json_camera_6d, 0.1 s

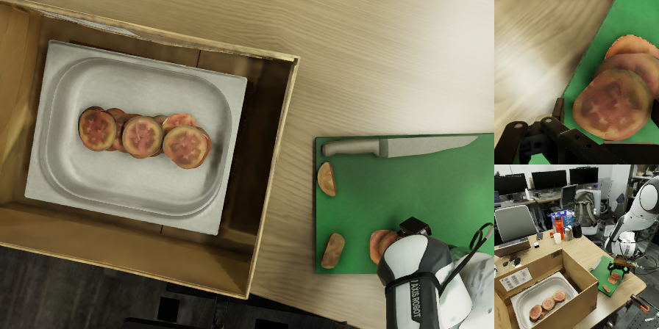R 290 154 1240, -20 -7 98, -49 -86 -16, 82. Camera 1256, -6 12 -99
{"arm": {"position": [0.290, 0.154, 1.240], "rotation": [-0.849, 0.510, -0.138, -0.488, -0.857, -0.164], "gripper": 0.082}}

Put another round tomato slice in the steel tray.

{"arm": {"position": [0.292, 0.150, 1.241], "rotation": [-0.857, 0.500, -0.124, -0.477, -0.861, -0.178], "gripper": 0.082}}
